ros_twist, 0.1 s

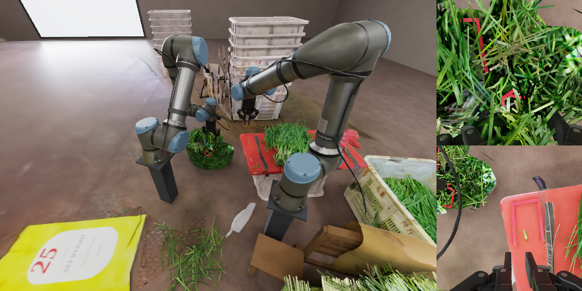R 388 -51 143, 0 -1 -100, 30 -95 1, 20. L 442 220 -99, 0 0 -100, -2 -100 0, 72. Camera -533 -241 745, 70 29 -65, 38 -92 0

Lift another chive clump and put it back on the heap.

right_twist: {linear: {x: 0.000, y: 0.000, z: 0.000}, angular: {x: 0.00, y: 0.00, z: 0.00}}
right_gripper: {position: 0.020}
left_twist: {linear: {x: 0.004, y: 0.021, z: 0.006}, angular: {x: 0.00, y: 0.00, z: 0.00}}
left_gripper: {position: 0.033}
